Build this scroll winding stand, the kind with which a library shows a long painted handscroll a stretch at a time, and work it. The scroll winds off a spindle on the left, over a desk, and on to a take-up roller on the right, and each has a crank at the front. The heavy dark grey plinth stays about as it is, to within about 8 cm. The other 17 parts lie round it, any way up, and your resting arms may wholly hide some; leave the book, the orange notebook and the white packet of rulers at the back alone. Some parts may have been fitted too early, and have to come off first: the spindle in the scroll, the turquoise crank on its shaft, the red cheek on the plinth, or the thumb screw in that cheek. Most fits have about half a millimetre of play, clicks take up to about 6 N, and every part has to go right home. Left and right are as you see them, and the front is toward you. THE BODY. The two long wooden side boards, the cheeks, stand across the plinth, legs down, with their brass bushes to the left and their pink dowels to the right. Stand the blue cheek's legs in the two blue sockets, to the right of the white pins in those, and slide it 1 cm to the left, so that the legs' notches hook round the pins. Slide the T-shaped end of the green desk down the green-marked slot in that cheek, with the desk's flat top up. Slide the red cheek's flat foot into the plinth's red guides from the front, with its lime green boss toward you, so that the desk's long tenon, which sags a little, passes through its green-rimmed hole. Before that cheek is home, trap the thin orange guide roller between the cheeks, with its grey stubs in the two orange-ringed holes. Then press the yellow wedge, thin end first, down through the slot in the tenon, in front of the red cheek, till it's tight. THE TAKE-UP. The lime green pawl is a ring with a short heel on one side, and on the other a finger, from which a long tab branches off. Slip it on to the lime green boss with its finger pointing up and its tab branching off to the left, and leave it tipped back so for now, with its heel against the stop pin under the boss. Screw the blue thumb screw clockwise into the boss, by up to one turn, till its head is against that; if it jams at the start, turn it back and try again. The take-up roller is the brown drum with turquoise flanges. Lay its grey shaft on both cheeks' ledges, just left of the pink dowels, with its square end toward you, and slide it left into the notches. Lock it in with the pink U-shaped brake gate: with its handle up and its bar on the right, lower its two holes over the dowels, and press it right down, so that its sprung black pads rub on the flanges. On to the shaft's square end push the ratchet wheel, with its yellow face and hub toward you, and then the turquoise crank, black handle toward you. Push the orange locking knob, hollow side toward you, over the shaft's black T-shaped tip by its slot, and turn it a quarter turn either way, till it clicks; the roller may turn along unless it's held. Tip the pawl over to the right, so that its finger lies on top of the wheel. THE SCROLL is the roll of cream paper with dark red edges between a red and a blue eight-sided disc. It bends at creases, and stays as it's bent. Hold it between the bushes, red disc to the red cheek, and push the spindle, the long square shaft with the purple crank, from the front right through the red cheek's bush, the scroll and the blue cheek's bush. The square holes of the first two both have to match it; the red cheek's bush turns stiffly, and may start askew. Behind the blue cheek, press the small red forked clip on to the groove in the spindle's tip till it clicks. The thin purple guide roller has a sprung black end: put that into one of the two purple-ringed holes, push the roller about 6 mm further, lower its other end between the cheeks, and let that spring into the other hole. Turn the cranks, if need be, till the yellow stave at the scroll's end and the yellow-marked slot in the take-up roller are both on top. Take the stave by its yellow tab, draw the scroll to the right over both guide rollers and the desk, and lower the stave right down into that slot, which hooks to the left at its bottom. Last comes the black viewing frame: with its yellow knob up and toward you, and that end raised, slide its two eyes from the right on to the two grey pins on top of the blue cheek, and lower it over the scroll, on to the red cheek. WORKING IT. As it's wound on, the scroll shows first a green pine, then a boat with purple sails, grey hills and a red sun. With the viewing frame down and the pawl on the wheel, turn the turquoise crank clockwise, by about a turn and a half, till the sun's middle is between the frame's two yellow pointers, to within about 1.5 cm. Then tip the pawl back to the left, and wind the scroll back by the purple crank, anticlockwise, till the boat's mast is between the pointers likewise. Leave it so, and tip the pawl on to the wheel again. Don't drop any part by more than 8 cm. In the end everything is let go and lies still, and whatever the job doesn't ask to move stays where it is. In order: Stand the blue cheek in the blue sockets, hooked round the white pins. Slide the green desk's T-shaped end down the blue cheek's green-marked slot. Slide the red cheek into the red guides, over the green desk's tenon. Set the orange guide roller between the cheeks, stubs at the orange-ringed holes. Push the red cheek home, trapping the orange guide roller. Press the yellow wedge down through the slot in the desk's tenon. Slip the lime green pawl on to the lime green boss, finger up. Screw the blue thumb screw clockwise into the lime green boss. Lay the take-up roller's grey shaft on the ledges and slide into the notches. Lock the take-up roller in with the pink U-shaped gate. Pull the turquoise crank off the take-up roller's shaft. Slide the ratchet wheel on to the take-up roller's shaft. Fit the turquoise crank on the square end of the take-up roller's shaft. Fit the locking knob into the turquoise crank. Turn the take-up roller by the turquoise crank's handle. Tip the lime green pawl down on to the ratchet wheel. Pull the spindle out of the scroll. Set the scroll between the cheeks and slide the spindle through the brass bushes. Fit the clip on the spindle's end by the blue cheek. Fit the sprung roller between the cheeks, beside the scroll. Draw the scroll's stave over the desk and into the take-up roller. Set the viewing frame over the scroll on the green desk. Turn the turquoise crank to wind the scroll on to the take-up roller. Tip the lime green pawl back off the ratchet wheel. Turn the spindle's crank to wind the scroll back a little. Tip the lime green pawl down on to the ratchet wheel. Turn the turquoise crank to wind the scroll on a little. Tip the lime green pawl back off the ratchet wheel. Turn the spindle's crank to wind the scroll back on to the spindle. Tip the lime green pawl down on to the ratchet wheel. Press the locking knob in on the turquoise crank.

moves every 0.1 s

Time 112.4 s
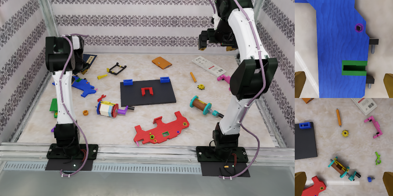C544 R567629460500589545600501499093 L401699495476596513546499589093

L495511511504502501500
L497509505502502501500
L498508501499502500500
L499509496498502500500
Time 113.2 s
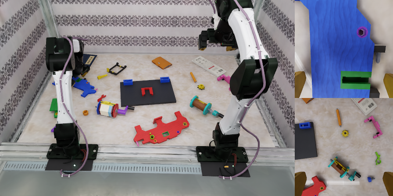C544 R567629460500589545600501499093 L400703496476596513545499589093

L500504496498502500500
L500502496
L501502496
L500501497
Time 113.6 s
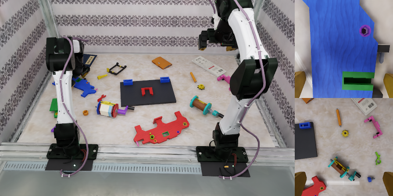C544 R567629460500589545600501499093 L400704495476596512545500589093

L500500498
hold
hold
hold
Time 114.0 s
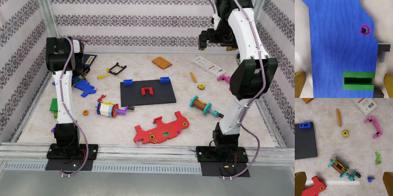C544 R567629460500589545600501499093 L400704495476596512546500589093

L500500499499500500460
L500500499499500500460
L501500499500500499460
L501500500500500499460
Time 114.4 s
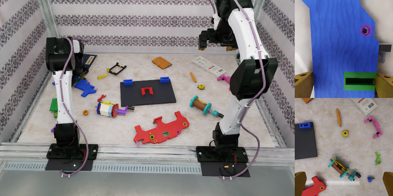C544 R567629460500589545600501499093 L400704495476596512547500588070

L501500500500500499460
L501500499500500499460
hold
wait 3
R496504503503493502460 L501497500
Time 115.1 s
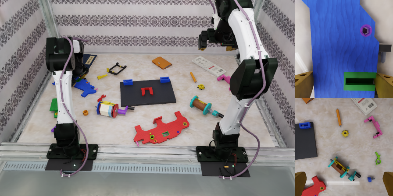C544 R567629460500589545600501499084 L400704495476596512547500588070

R492508506507487505460 L501494500
R489511509510481507462 L501491500
R486504510514478510482 L501488500
R484497512518476511490 L501486500
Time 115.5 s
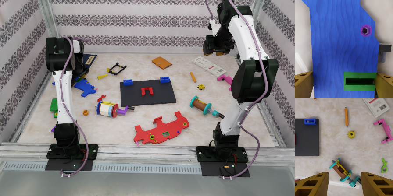C544 R566636461489588546599506513037 L400704495476596512547500588070

R481496514519475512500 L501483500
R480498514519474512500 L501480500
R479498514519473512500 L501477500
R479497514519473512500 L502474500
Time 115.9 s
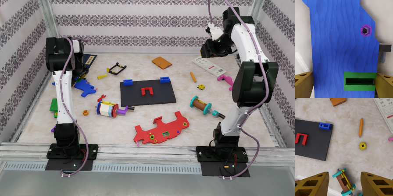C544 R562641465470581551593514534037 L400704494476597511547501588070

R479495513520473512500 L503471502
R480493511519474511500 L515464502507499499490
R481493509518476510500 L527457503513499498490
R483492508517479509500 L535453503517499498490
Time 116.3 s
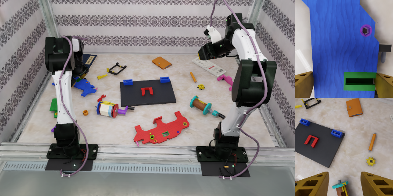C544 R558643468452571552583516554037 L402700491478597511546501589070

R484495507515480509500 L543452505522499497490
R485498507513481509500 L547455509525499497490
R486500507512481510500 L547459510526497496490
R489500504509485508500 L533466514521497497490
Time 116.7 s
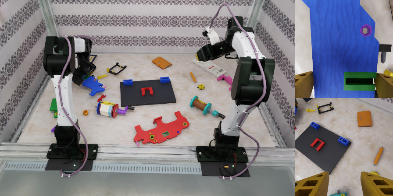C544 R555644470440563550573515567037 L415693488480595524548488587070

R489500503509485508500 L533464516523496496490
R488500503510484508500 L536463516524496496490
R488502504510483509500 L542460511526496496490
R488505504510482510500 L548455512528497496490
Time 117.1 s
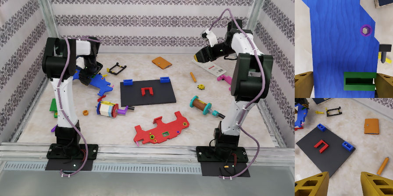C544 R553646472432556546563514577037 L426690487484592536547476585070

R488504504510482510500 L546453514530496496490
R488502503511482511500 L542454514530494495490
R488501502511482511500 L542455514530494495490
R488501502511482511500 L543454514531493494490
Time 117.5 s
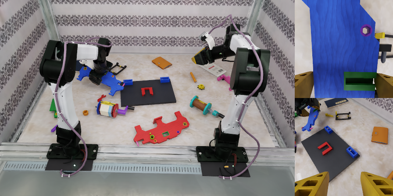C544 R550649474422549539550512586037 L440685486486585551547460579070

R489500501511482511500 L543454514531493494490
R489498502511482511500 L543452513531493493490
R489495502512482512500 L543451513532493493490
R489492501511482512500 L542451512532493492490
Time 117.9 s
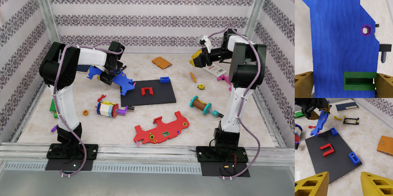C544 R547654477414542530535506593037 L454681485488575565546446571070

R489493499510482513500 L543450511532493491490
R489494497509482513500 L543450510532493490490
R489495496508483513500 L542449510532493490490
R491492493504488512500 L543452508532493489490
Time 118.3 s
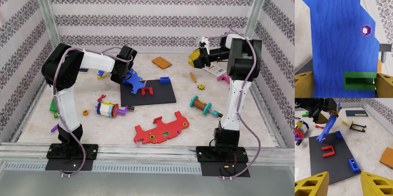C544 R546656480408535519520498598037 L467676484490561579544432558070

R493489490502493510500 L544455507531492489490
R494485489500496509500 L542460506529493489490
R495485491499498508500 L543465505528493489490
R495485492498499508500 L544465504529493489490
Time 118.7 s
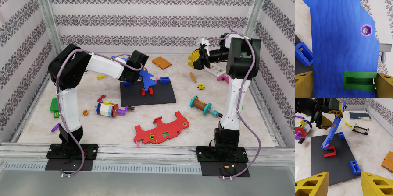C544 R545657479407533516516496599037 L480671484492544589541420543070

R495486493497499508500 L543465503528493489490
R496487494497499507500 L545464501528493488490
R497489495498499505500 L545460501529493488490
R498493497498500503500 L540457502527494487490
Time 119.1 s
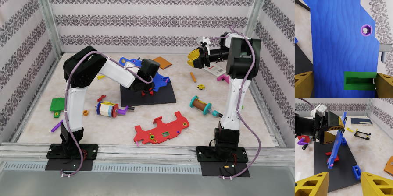C544 R545653478405528515515498599037 L493672483492528596539413529070

R499497498 L539454501526495487490
L534453500524495486490
L532456499522495487490
L526462498518496488490
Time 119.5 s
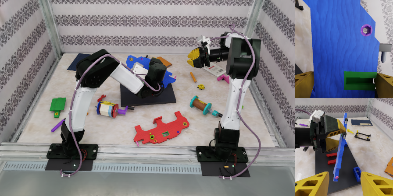C544 R544653478405527515515498599037 L502668483491512599536408514070

L522465497516496489490
L519467497514497489490
L519469497513498490490
L519472496511498490490
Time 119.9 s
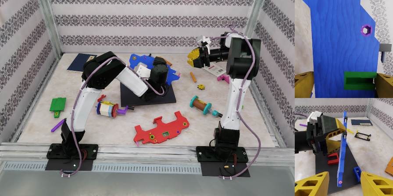C544 R544653478405527515515499599037 L506666484490504599534406507070

L519474495510499491490
L519475495510499491490
L518476494510499491490
L517477495509500491490
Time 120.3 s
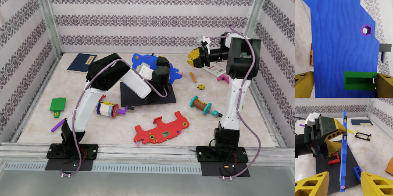C544 R544653478405527515515500599037 L509665484489499599532405502070

L514478495508500492490
L511478495506500492490
L510479495506500492490
L510481495505500492490
